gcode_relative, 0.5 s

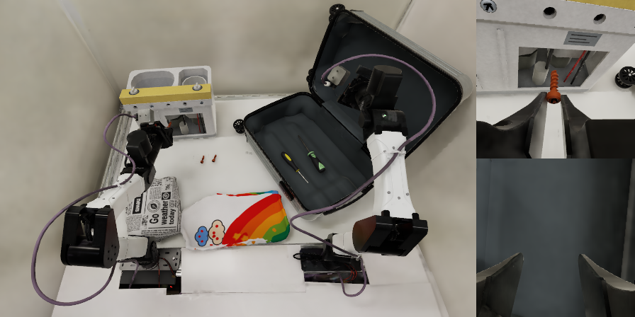R 418 -394 395, 92 -15 -36, 30 -33 90, 59. L 413 261 209, 98 -11 -15, -6 -96 26, 13. Camera -174 -17 949, 53 2 -85, 1 -100 -2

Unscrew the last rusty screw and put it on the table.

T1 G91 G1 X-8.6 Y-21.1 Z34.7 A-7.8 B-5.2 C-2.2 S59.6
T2 G91 G1 X-8.0 Y-51.5 Z-15.7 A1.1 B4.2 C-4.1 S0.0
